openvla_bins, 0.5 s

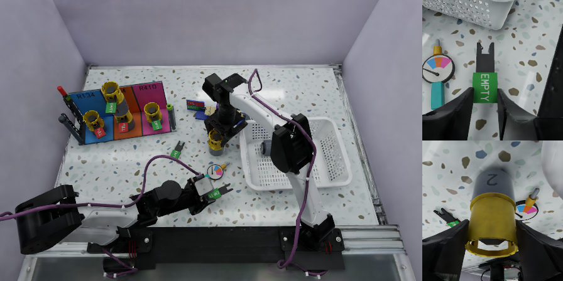R 24 -10 1010, -1 49 87, 70 63 -34, 56. L -1 177 925, 85 -16 51, 42 79 -44, 31. Camera 967, 0 -49 -87

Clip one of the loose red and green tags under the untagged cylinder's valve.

128 128 128 128 128 128 125 95 84 133 128 113 104 46
